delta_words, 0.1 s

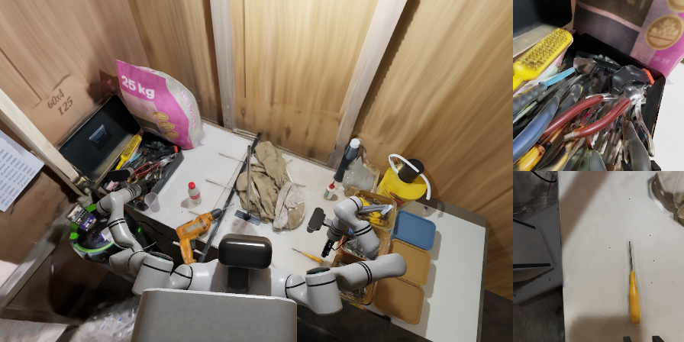R 299 1239 365, -6 99 -16, 44 17 88, 27. L -461 1259 687, 16 71 68, 97 -22 1, 24. Camera 1373, 2 86 51, 100 -2 0

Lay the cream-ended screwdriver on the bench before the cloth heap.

R right 0 tipaway 0 open 1 L left 1 up 2 near 3 tipaway 0 close 24
